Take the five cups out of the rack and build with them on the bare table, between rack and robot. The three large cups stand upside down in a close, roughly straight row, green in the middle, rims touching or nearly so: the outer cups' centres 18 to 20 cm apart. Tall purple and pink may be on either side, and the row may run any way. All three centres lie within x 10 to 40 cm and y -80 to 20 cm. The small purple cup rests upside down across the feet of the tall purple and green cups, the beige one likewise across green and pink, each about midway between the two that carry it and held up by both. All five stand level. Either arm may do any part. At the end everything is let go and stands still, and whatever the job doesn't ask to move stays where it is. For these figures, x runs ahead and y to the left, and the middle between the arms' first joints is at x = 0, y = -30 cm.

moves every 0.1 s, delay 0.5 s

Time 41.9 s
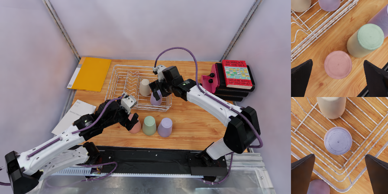C559 R522672364461572557582498558085 L484670332565555552565496424085

R493512506
R488520510
R485527513
R486531512
R488532512
R492528508
R495527503
R499523498
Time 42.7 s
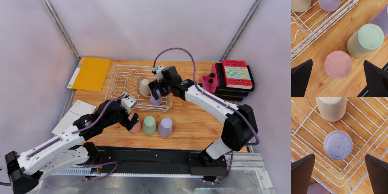C559 R520675367460572557581498558085 L484670332565555552565496424085

R501518496
R501514495
R502513494498501498500
R503514493497501498500
R503513493497501498500
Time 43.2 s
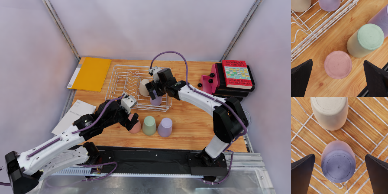C559 R517683372460571558581498558085 L484670332565555552565496424085

R502509494498501498500
R500505497
hold
hold
R502500501
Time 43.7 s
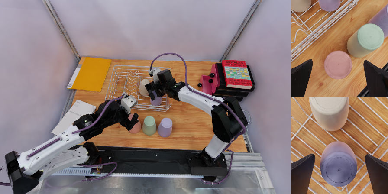C559 R517685372460570558581498558085 L484670332565555552565496424085

hold
hold
hold
R502499501500500500460
R503499502500500500460
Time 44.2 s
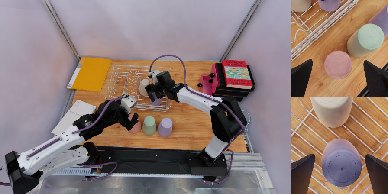C559 R516687370460572557581498558085 L484670332565555552565496424085

R502499501500500500471
R501499500500499500479
R501489500499499500479
R502478499499499500479
R502456498498499499490
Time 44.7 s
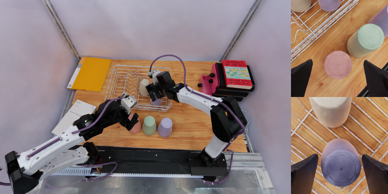C559 R516687370461572558582498558070 L484670332565555552565496424085

R503433497
R501413498500497500490
R503406495500495501490
R506416485499492500490
R507429478499491500490
R508452465498489499490
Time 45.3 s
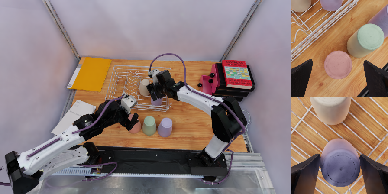C559 R517684370462574556582498558066 L484670332565555552565496424085

R507464455498488499490
R504471436500484500490
R500472422502481502490
R498482408502479502490
R499491406501480502490
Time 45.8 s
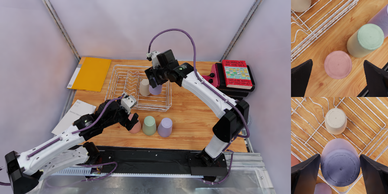C559 R515655371459572556580498560066 L484670332565555552565496424085

R499502415501484502490
R500512425501488501490
R501518448500494501490
R501519469501498502490
R500508491502501503490
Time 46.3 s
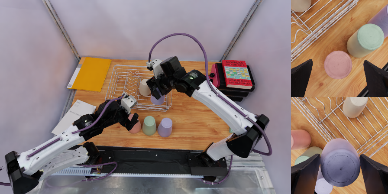C559 R516649348451572548569498573066 L484670332565555552565496424085

R500499501503502504490
R498489503503501505490
R498488503503501505490
R499489501502501504490
R499490500502500503490
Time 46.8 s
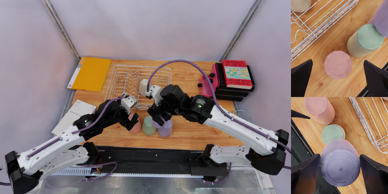C559 R516657322445575537555499583066 L484670332565555552565496424085

R499491500502500503490
R500492501502500502490
R499494501
R499497501
R499498500
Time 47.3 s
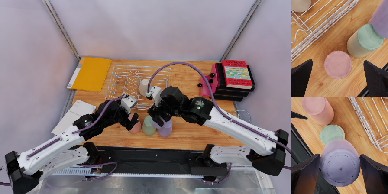C559 R516658323445574539557499582066 L484670332565555552565496424085

R499498501
R499498501
R499498501
R499498500
R499498500
